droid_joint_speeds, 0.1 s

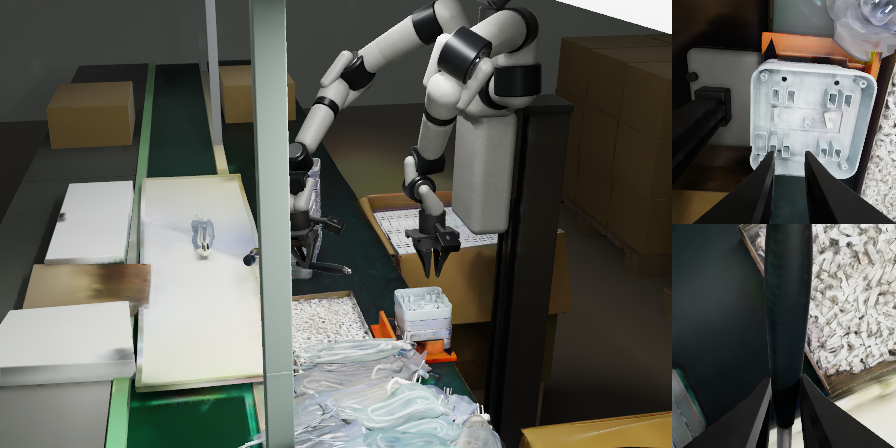R joints -58 21 -86 -71 -22 -16 -56, 395 -40 109, -14 9 -99, 48 88 1, 17. L joints -90 41 -132 -123 -125 -44 -7, 160 200 174, 0 14 -99, 100 5 0, 19. Camera 679 1745 944, -18 -91 -38, -98 20 0

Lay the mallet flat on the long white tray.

[0.18, -0.21, 0.26, 0.37, 0.22, 0.40, -0.12, 1.00, 0.00, 0.00, 0.00, 0.00, 0.00, 0.00, 0.00, 0.77]
